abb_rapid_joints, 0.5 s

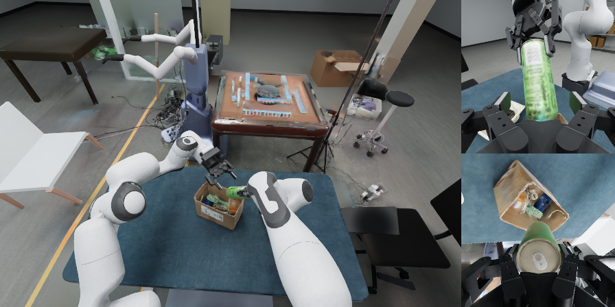R joints -1 -24 8 -149 62 141 78, 481 -121 325, 41 55 -72, -42 82 39, 53. L joints 24 53 -48 -76 -29 82 73, 548 -40 295, -65 -70 -28, -72 69 -4, 81. Camera -46 -66 1125, 69 2 -73, 6 -100 3
T_ROB_R: MoveAbsJ [-1.5,-24.2,8.4,-149.1,61.8,141.4,77.7], vmax, fine, tool0;
T_ROB_R: g_MoveTo 53.5;
T_ROB_L: MoveAbsJ [24.2,53.0,-47.8,-75.8,-28.8,82.0,73.3], vmax, fine, tool0;
T_ROB_L: g_MoveTo 81.1;

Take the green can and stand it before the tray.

T_ROB_R: MoveAbsJ [-9.4,-28.4,7.7,-151.3,35.7,129.8,76.8], vmax, fine, tool0;
T_ROB_R: g_MoveTo 13.5;
T_ROB_L: MoveAbsJ [26.3,43.5,-48.1,-86.4,-18.6,96.5,99.3], vmax, fine, tool0;
